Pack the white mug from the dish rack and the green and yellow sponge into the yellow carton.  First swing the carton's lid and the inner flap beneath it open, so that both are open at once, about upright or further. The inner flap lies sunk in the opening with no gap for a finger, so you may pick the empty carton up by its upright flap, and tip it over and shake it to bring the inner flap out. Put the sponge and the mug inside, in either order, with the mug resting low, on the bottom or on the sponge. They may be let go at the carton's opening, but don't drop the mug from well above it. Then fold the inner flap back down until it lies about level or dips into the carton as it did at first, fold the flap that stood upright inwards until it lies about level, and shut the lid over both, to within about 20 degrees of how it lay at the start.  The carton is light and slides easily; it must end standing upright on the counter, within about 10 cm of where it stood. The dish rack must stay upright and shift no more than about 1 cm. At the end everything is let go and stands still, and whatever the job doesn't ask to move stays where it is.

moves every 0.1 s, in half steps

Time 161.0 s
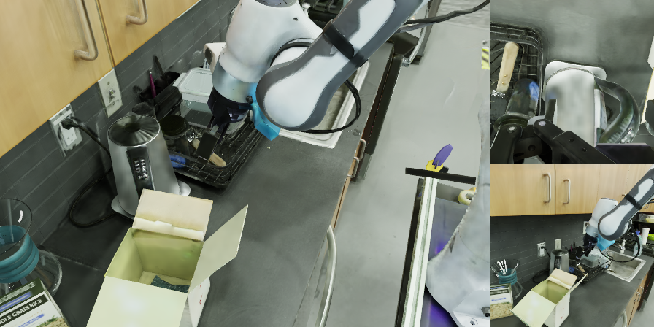C544 R483639407470594513466502406089e590512363

R581484624494500494500
R579484623493500495500
R575482624493498495500
R570478626495498496500
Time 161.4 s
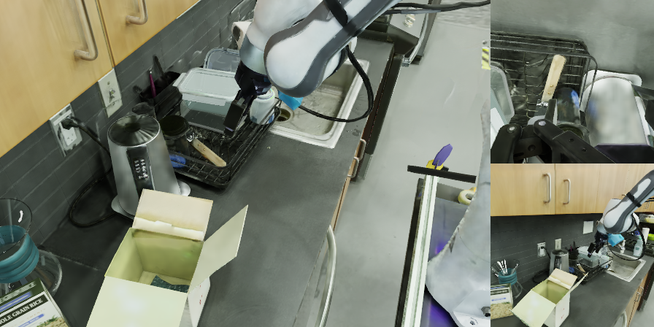C544 R496639428472595513463502407089e593512366

R565478629495498496500
R562480632495498496500
R556488636495498496500
R549496643496498494500
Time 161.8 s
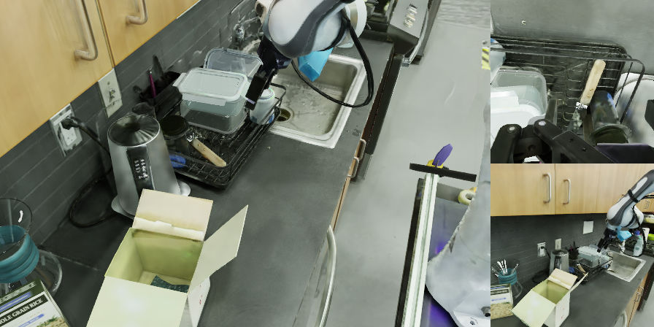C544 R507637448473595512461500408089e592513369

R539508647496496492500
R530516650496494492500
R522524654496494492500e391546557
R518528659497492490500e396556573
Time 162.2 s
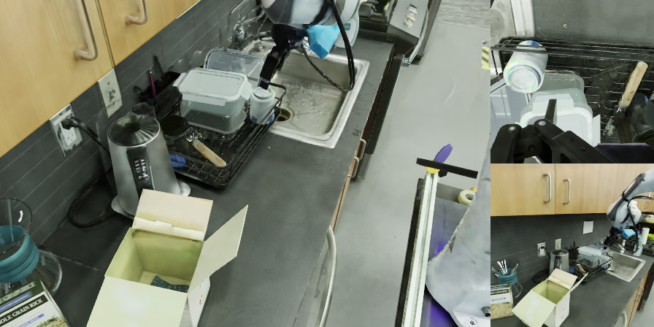C544 R515638469476596512460501408089e581516373

R514532653494492492500
R511532648493492495500
R500526619492492497500
R491522592494492500500
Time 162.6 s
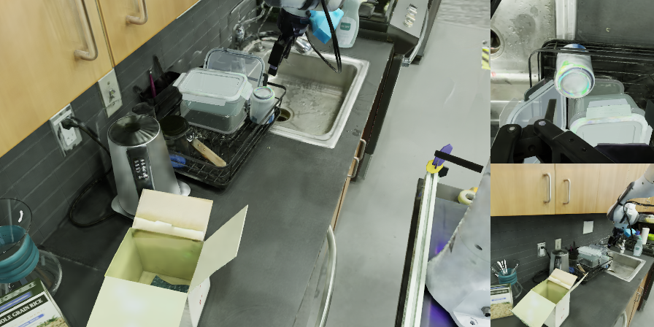C544 R521642490480597511460502408089e571524383

R481514553495492502500
R476506526495492502500
R476500508494492504500
R477496500494494506500
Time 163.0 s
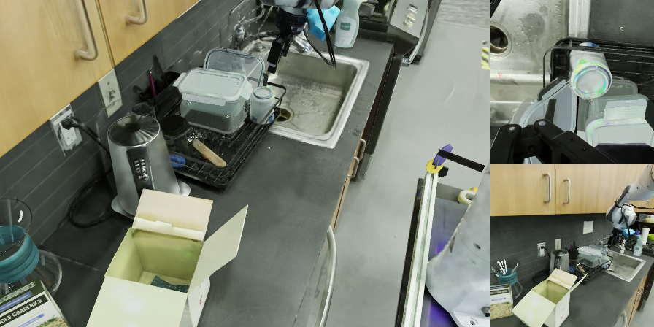C544 R521644495482598511460503408089e567527387

R479496499494494506500
R482496498494494506500
R487498500496494505500
R493500502
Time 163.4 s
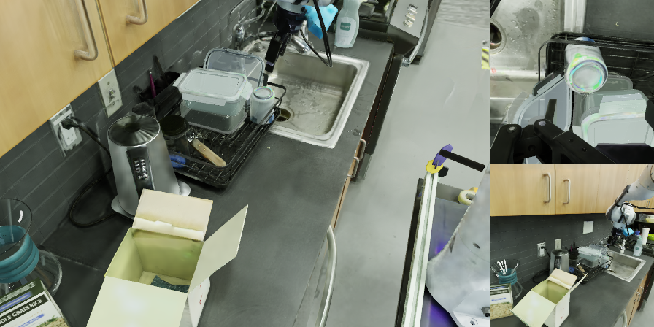C544 R519643495479597509462500407089e567528388

R496502501
hold
hold
hold
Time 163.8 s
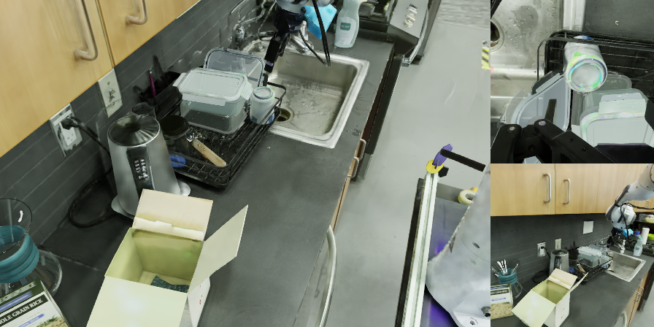C544 R518643495479597508463500407089e567528388

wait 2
R499508502
R497520503
R489546507501502498500
R483570511
R477590517501502496500
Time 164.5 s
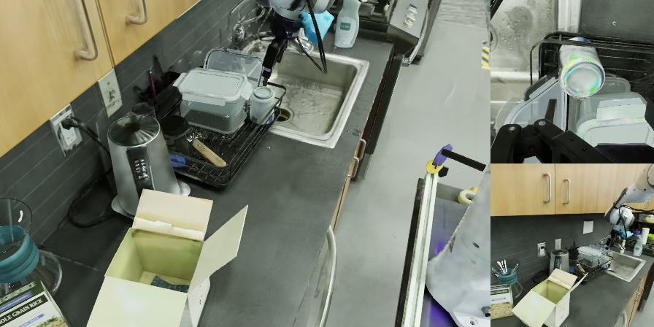C544 R517649494479598506463498407089e565531390

R477600524502500494500
R477596528504500495500
R479588529506502496500
R484574528507502498500
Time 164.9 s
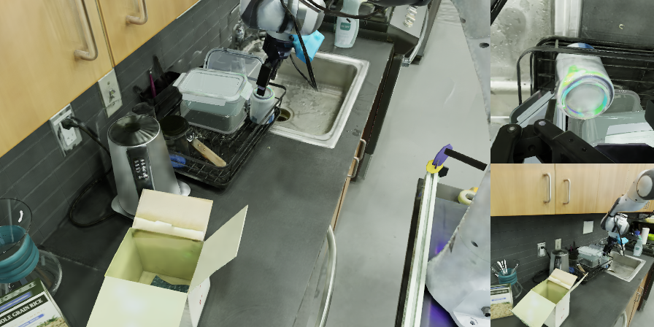C544 R513663495481598505463497407089e559539395

R484562526507502498500e486540533
R488552523506500500500e492534529
R490546522506500500500
R495536520507500498500
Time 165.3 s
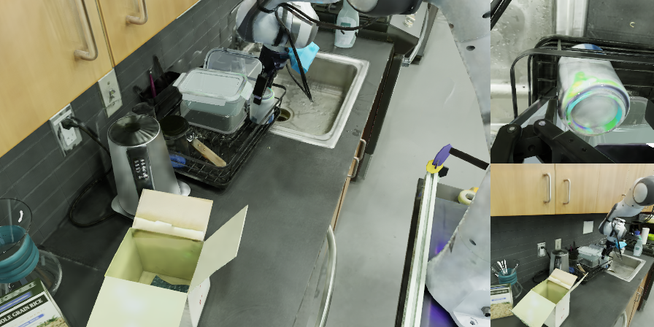C544 R512671496480598505463497407089e557544399

R495532513
R495522513507502498500
R496510511
R498502512
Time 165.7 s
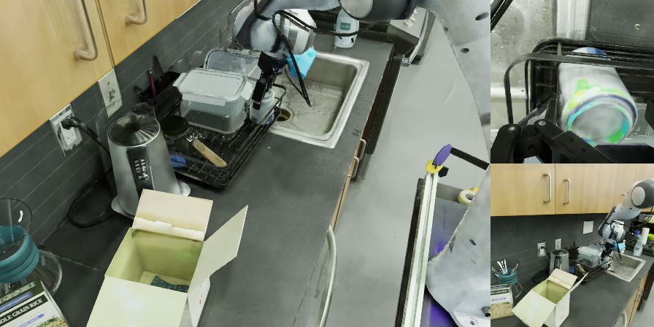C544 R511675497481598505463498407089e556546400

R498498512
R499498510
R500500511
R500500506
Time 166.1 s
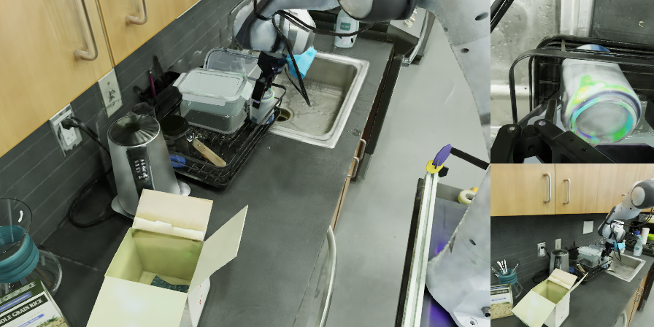C544 R511674498481598507463499407089e556546400

hold
hold
hold
R503500497
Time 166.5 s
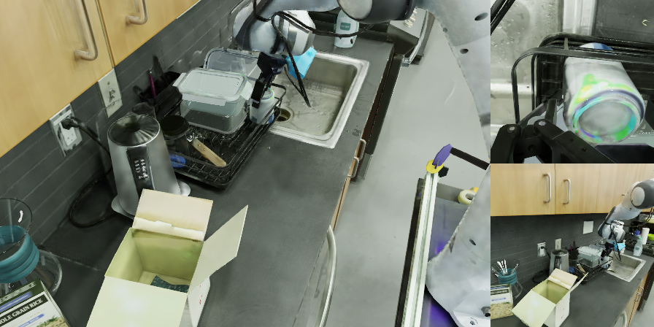C544 R511675498481598508463500407089e556546400

R503500497
R503500497
R503500497
R503500497
R503500497
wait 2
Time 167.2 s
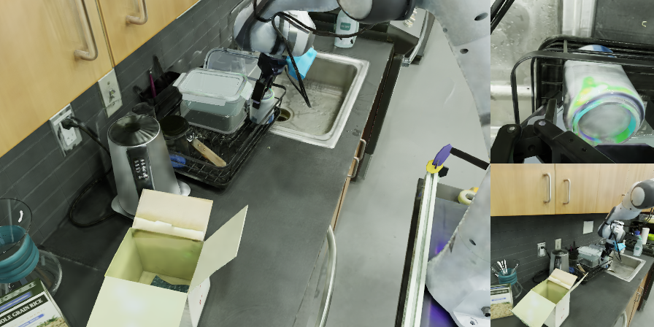C544 R511675498481598508462500407089e556546400

hold
hold
R499498497500498500460
R499498497500498500460
R499498497500498500460
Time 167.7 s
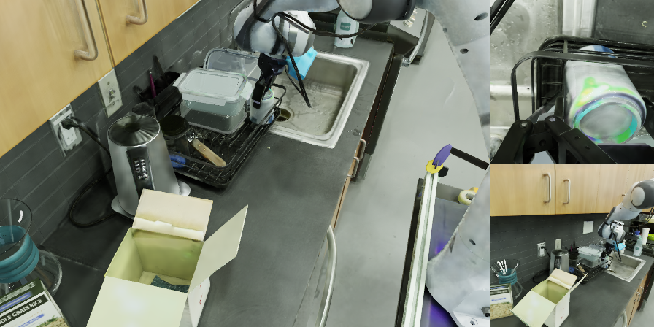C544 R511675498481598508462500408074e556546400

R499498497500498500460
R499498497498498499460
R499498497498498499460
R499498497498498499460
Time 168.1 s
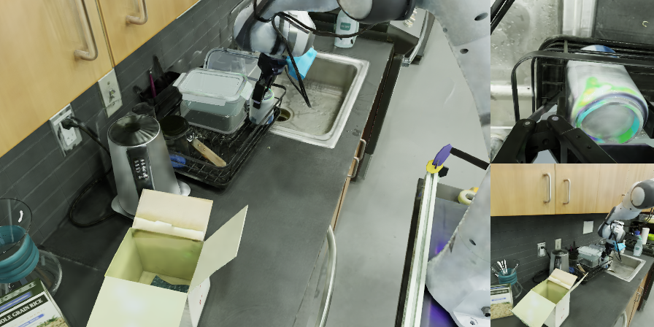C544 R511675498481598508462501407072e556546400

hold
hold
hold
hold
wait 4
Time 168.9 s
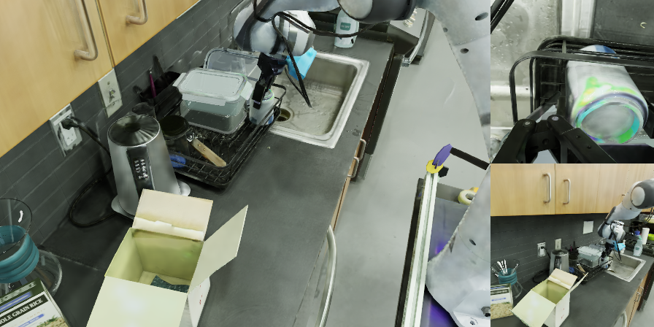C544 R511675498482598507463500407072e556546400

hold
R499490502
R501482503
R502460505
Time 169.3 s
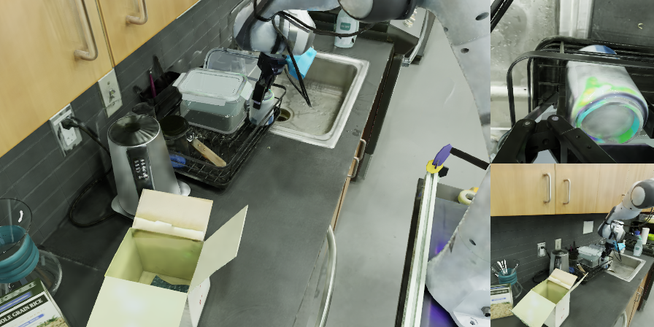C544 R511674497482598506463499407072e556546400

R504438506
R508412507
R509392503
R515376495501506503490
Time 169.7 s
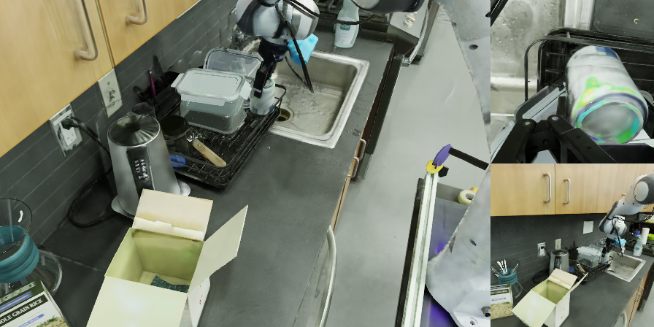C544 R511664499482598506465500406072e559541397

R521370484501506503490e556422456
R530374458502504505490e571410442
R532380433504504508490
R538394399502502511490
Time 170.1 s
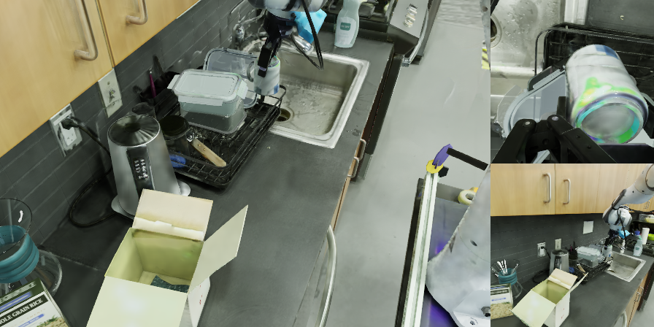C544 R514646495480598507465500406072e567530391

R543404373504500514490
R529420358505500517490
R515432350507500517490
R486450349507500515490
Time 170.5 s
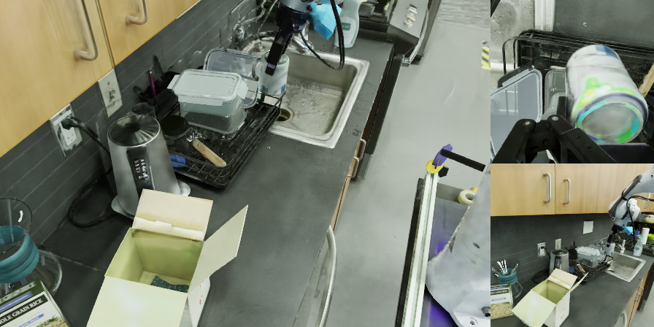C544 R517635476475597506468498405072e581518379

R462464349508500513490
R444474353509502512490
R435478358509502512490
R433478364509502512490
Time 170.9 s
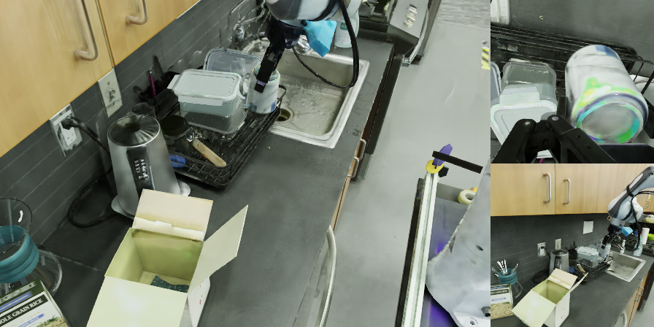C544 R508633453472596506472498404072e591513369

R434476369508502513490
R433474370508502513490
R433474372508502513490
R432474374508502513490
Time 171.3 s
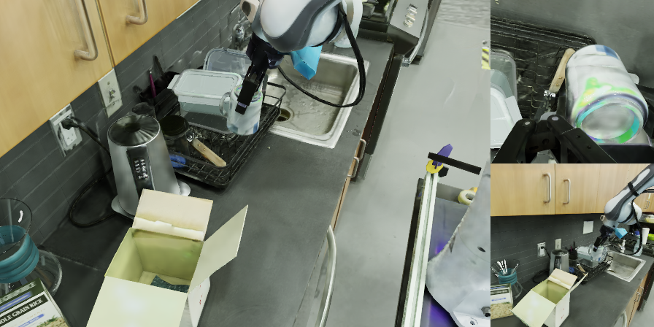C544 R497631431469595506475498403072e596511364

R430474374507502515490
R429474375505502515490
R429474375505502515490
R429476377505504515490
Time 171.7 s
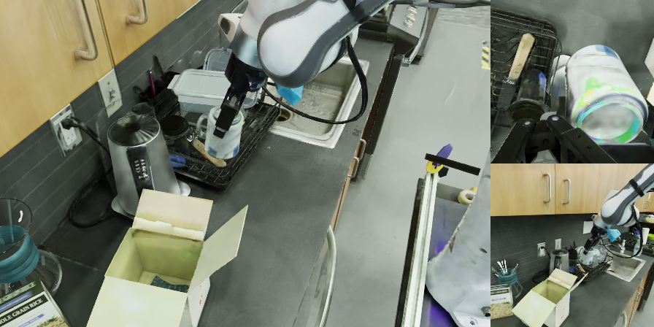C544 R487630410466594507478499403072e598510360

R427476377505504515490
R430480374504504514490
R431484372502504511490
R435490371500506511490
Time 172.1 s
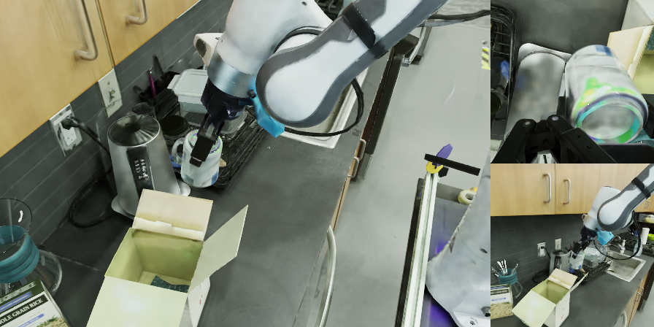C544 R478628388464593508479500402072e597510356

R437496372501506509490
R439508379499506508490
R439518385498506506490
R437524397496508505490
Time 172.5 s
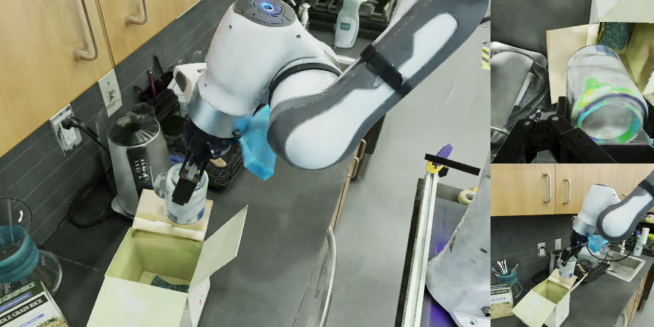C544 R473630368464593509479502402072e594510353

R433528402496508505490
R436522424494506504490
R442518441494506504490
R452508468494506504490
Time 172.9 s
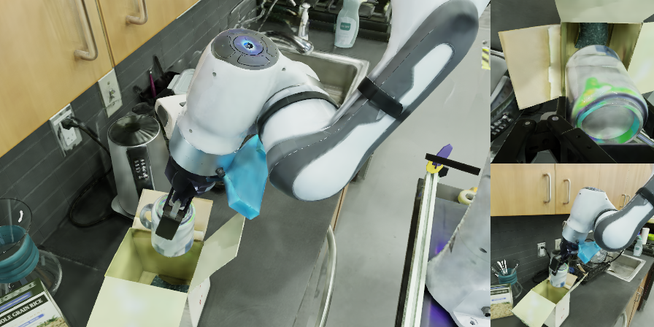C544 R469635355465593510479502402072e588511353

R460500486496506505490
R467494497496506505490
R471492498496504505490
R473492499496504505490
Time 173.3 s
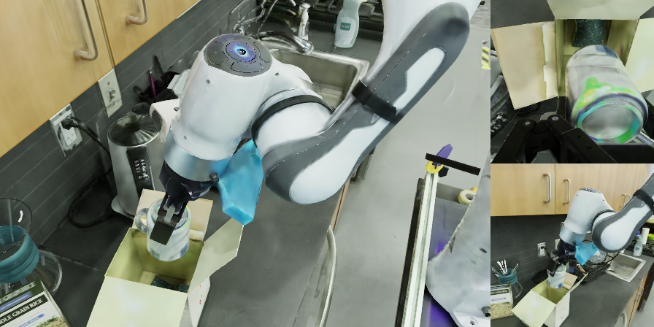C544 R467635355465593510478502402072e586512354

R475492498496504505490
R477494498496504505490
R484498497
R491500497
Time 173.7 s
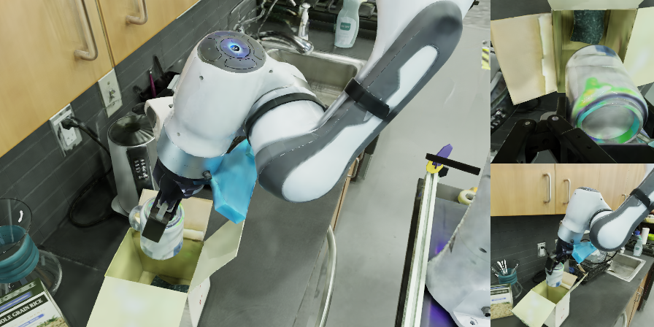C544 R465634355464593509476500403072e585512354

R495500496
hold
hold
hold
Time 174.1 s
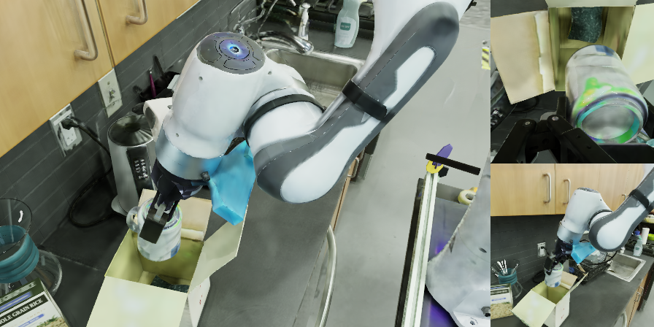C544 R464634354463593508476500403072e584512354

hold
hold
hold
R504500501
R504500501
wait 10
R499508502501500498490
R499520502499500496490
R497548501497500490490
R494574500496500486490
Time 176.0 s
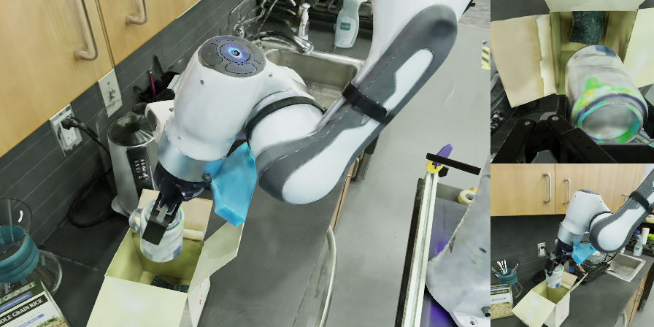C544 R465637354465593508477500403072e582513355

R487596500496500482490
R478608501495500479490
R470608502494500481490
R465608503494500481490
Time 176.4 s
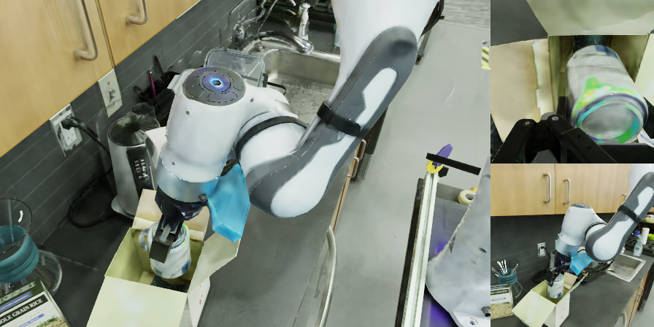C544 R466650355473596506477500403072e573516359

R465604503496500482490
R466600501498500482490
R470592500497500484490
R473586499498502487490
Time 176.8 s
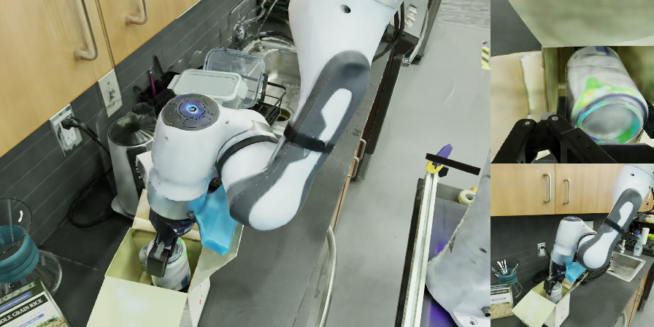C544 R463663355479598503477499403072e562522362

R477572498500502489490
R481562500501500492490e446542515
R484546498502500494490e458532511
R485536499
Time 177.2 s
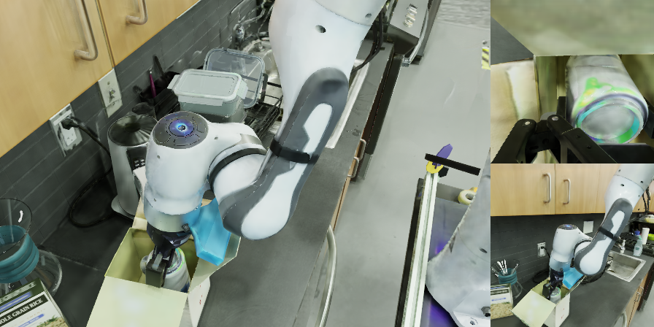C544 R462670355482598503477499403072e556526364

R487526500
R487520500
R489516502
R489514500
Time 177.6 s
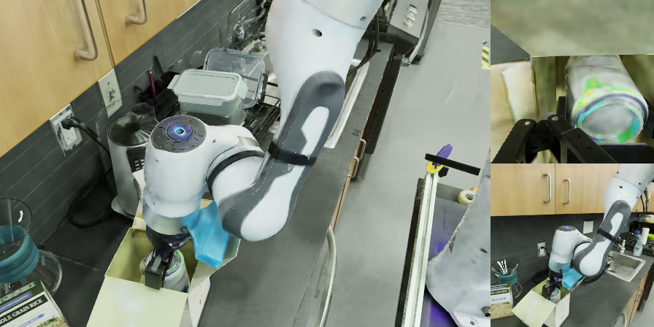C544 R462671355482598504477499403072e555527365

R491516501
R491516501
R493514502
R495512502
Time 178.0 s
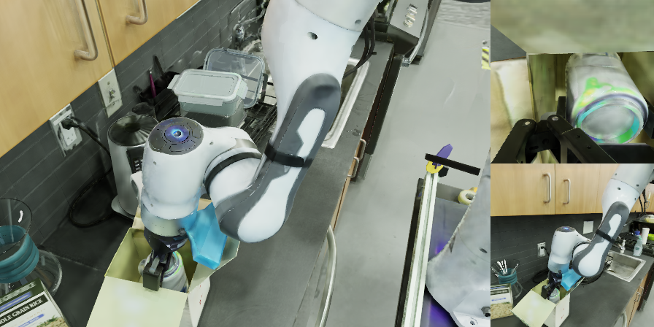C544 R461672355482598503477499403072e553528365

R497506501
hold
hold
R504500499
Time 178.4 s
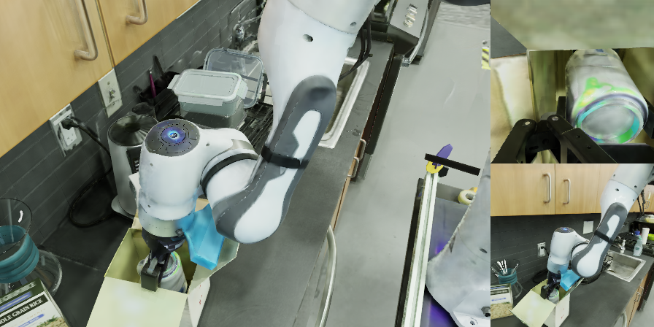C544 R460673355482598504477499403072e553529365

R504500499
R504500499
R504500499
R504500499
R504500499
R504500499
R504500499
R504500499
R504500499
R504500501
R504500501
R504500501
R504500501
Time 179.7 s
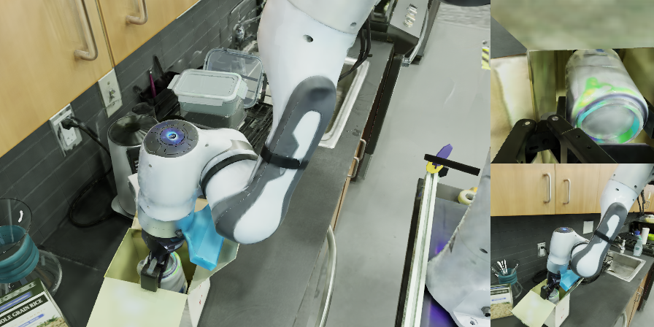C544 R460673355483598504477500403072e553529365

R504500499501500498514
R504500499501500498507
R504500499500500500507
hold
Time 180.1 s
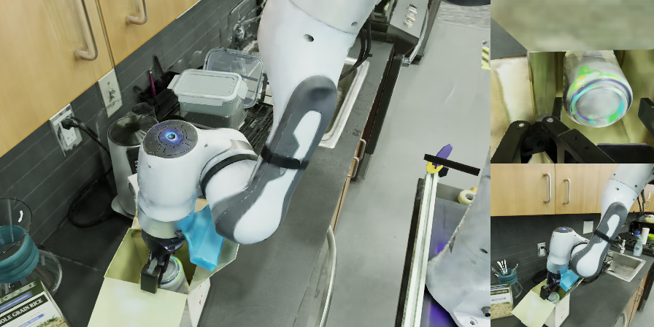C544 R461673355483599504477500403079e553529364

hold
hold
hold
hold
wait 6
